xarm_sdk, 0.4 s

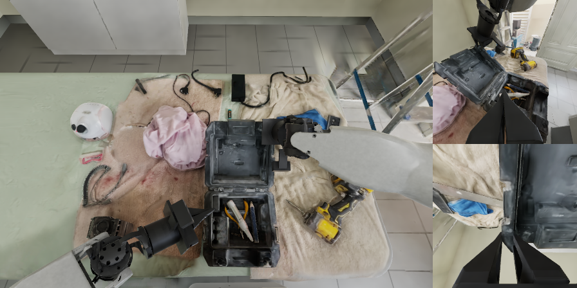R 648 -60 149, 58 -2 -81, 1 100 -1, 17. L 413 121 172, 44 -83 -34, -88 -47 1, 0. Camera 328 111 678, 46 -1 -89, 0 -100 1
right.set_servo_cartesian([648.0, -60.5, 148.7, -179.3, 35.5, 179.6])
right.set_gripper_position(165)
left.set_servo_cartesian([413.1, 121.1, 171.7, 177.7, -70.0, -59.5])
left.set_gripper_position(0)

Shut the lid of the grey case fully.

right.set_servo_cartesian([591.4, -62.5, 199.2, -178.9, 46.6, 179.9])
right.set_gripper_position(134)
left.set_servo_cartesian([413.2, 121.1, 171.8, 177.8, -70.1, -59.7])
